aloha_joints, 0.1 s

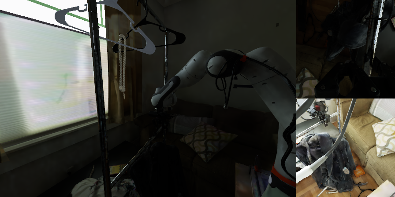R joints -2 34 -14 -101 12 134 57, 642 -163 399, 0 1 -100, 98 19 0, 37. Camera 198 589 824, 59 -79 -19, -80 -60 0
[-0.029, 0.599, -0.245, -1.761, 0.203, 2.332, 0.997, 0.44]

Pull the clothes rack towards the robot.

[0.007, 0.474, -0.286, -1.983, 0.195, 2.426, 1.041, 0.44]
